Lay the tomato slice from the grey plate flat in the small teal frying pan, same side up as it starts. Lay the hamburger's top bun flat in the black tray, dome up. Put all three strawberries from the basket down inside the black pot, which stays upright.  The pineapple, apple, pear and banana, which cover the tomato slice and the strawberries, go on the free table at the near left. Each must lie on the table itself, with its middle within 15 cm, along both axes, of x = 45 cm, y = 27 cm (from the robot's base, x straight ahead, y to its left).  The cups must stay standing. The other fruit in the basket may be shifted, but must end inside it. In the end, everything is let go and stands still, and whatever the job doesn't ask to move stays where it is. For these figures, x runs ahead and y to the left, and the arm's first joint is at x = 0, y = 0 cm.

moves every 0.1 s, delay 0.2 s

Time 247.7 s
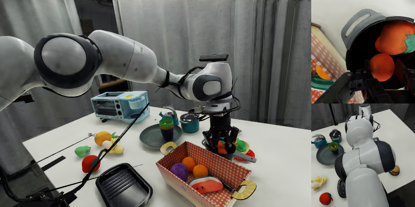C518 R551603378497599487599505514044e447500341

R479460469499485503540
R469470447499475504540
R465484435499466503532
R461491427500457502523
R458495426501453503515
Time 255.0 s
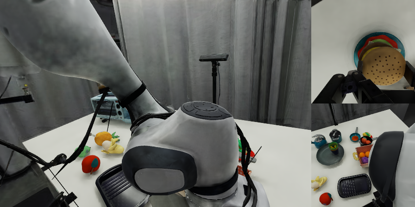C518 R514608301500600500462500592065e434460305

R498500500500500501460
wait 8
R496489499
R494479498
R492458502499499499490
R489440505
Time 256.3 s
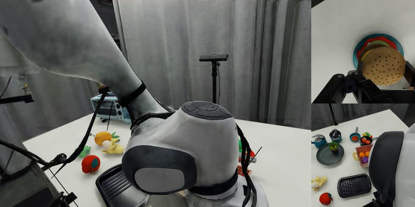C518 R513608301499600500462499592065e433459305

R469440523499495498490
R448447541499492498490
R430466555498488498490
R420481562498486498490
R418493563498485498490
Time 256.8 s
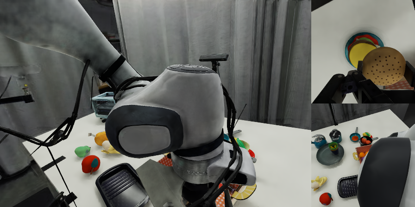C518 R507592308498600501456498590065e420451304

R421498562499484497490
R426504560499484495490
R430508560500484495490
R434519557500485494490
R438528556500486495490
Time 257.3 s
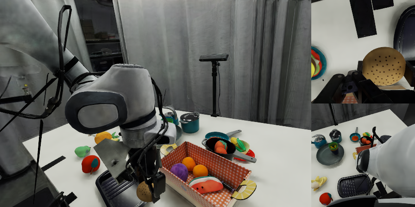C518 R478591333495600500439497579065e404444305

R453542543500489495490
R468553532501492495490
R486557518501496496490
R497557510501498497490
R503547507
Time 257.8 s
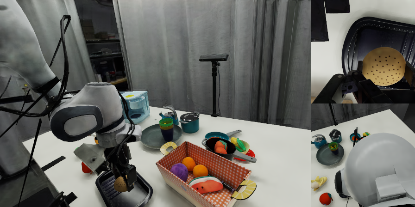C518 R457603350498600499427499568065e404445311

R507536508
R509522509501500497490
R510512509501501497490
R509505509501501496490
R508501509501500496490
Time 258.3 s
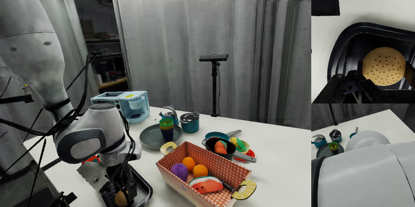C518 R454617350497600498426499567065e416452321

R507500509502500496514
R507500508502500496512
R505501506501500497512
R503502503500500499507
R501502502
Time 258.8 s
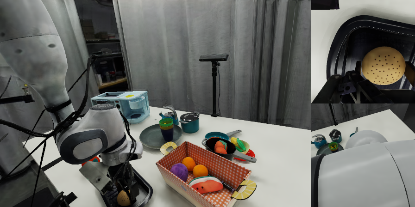C518 R456618352499600499426500567074e417453322

hold
hold
hold
hold
hold
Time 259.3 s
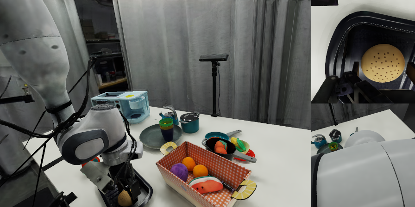C518 R456618353500600499426500567077e418454322

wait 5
R500492499
R500485499
R500471499
R499457498
R498439497500500500511
R496426496500500500511
R492423495501500500509
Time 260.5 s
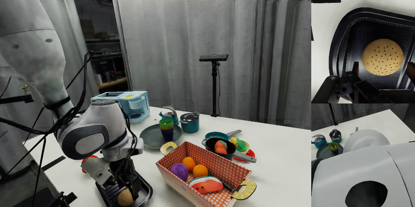C518 R458613353500600499426501567078e413451319

R489424493
R487435492
R486446492
R486460493
R487472494
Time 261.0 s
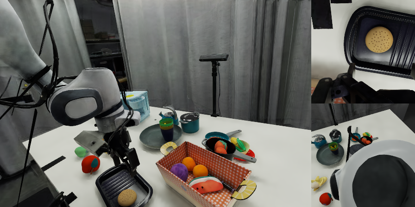C518 R460589354502600499427502568088e394442305

R488484495
R488492496
R489496497501499503500
R489498497501499503500
R490498498501499503500
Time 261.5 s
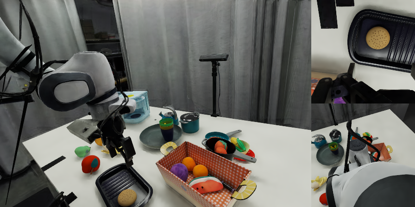C518 R459581353503600499427503568088e386441299

R490498498
R492497498
R495497498
R498497498
hold
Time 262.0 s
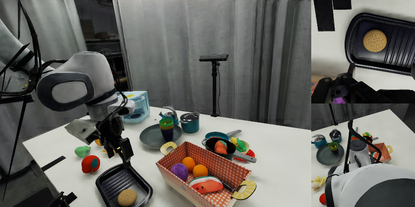C518 R457581353500600499426500567088e385441298

hold
hold
hold
hold
hold
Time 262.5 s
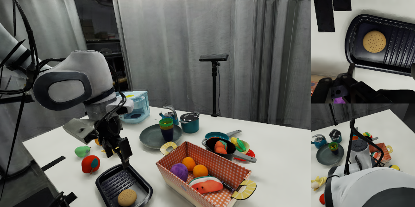C518 R456580352500600500426500567088e383441297

hold
hold
hold
hold
hold
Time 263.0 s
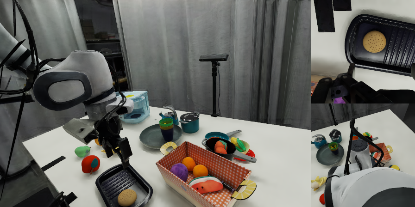C518 R456580352500600500426500567088e383441297

hold
hold
hold
hold
hold
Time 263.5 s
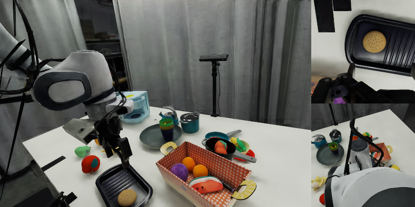C518 R456580352500600500426500567088e383441297

hold
R501500502
R501500502
R501500502
done
